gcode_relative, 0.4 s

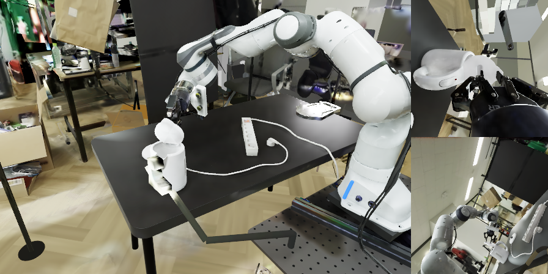R 498 426 232, -68 67 -29, -20 21 96, 42. Camera -342 790 680, 75 -46 -48, -52 -85 0

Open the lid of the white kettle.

G91 G1 X0.5 Y-8.5 Z0.1 A3.3 B3.2 C0.5 S1.7
